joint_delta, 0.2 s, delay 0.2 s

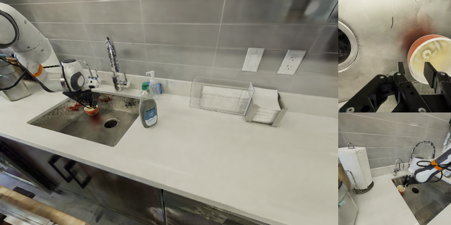R joints 3 55 12 -95 -15 160 35, 676 187 -75, 15 11 -98, 21 97 14, 36. Camera 71 -579 482, 75 24 -61, 30 -95 -2

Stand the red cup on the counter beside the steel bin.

R513581491580500502498499
